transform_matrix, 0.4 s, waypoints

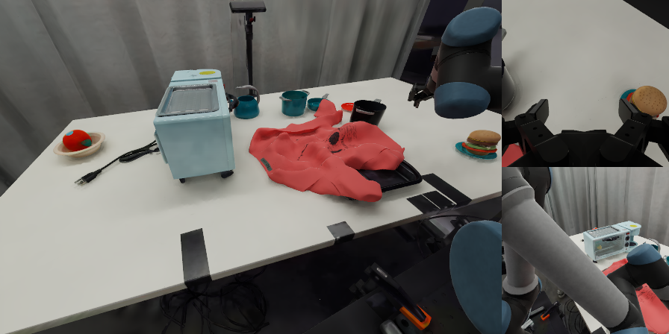R 476 -369 144, 24 -63 -74, -84 -51 17, 83. Camera 145 386 407, 72 -29 -63, -40 -92 -4
matrix: 0.482 -0.844 0.235 0.476 -0.584 -0.509 -0.632 -0.369 0.653 0.167 -0.738 0.144; gripper: 0.083

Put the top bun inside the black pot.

matrix: 0.351 -0.925 0.146 0.356 -0.572 -0.335 -0.749 -0.423 0.741 0.180 -0.647 0.117; gripper: 0.085
